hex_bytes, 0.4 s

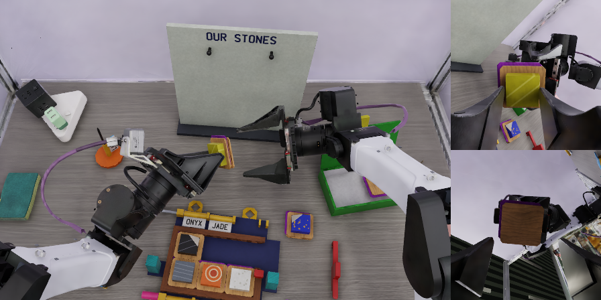R 45 651 416, -97 23 3, 15 72 -68, 79. L -26 638 397, 59 -17 79, 47 -72 -51, 40. Camera 861, 0 84 54, 100 -1 0

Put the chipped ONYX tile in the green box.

8139278F9612A0965F53192B64965BA996178F5FFF
